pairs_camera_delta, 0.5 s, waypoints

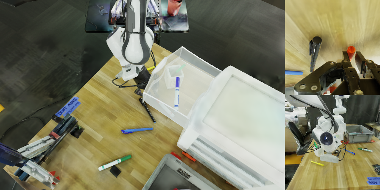R 56 8 990, 50 71 49, 74 -65 19, 13. Camera 906, 1 -46 -89

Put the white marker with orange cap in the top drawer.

position x=-15 y=-40 z=-38 rotation rx=+0.3 ry=+0.5 rz=-0.1 grip=-13
